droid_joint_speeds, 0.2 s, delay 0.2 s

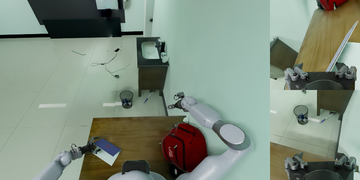R joints -106 -45 56 84 124 -36 -5, 651 -333 248, 53 14 -84, 27 -96 1, 90. L joints 133 -12 -68 -106 -15 -30 18, 399 288 109, 54 -70 -47, -77 -19 -61, 90. Camera -49 -4 1208, 69 0 -72, -2 -100 -2

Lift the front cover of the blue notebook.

[0.00, 0.00, 0.00, 0.00, 0.00, 0.00, 0.00, 0.00, -0.01, 0.35, -0.01, 0.25, -0.67, 0.01, 0.40, 0.00]
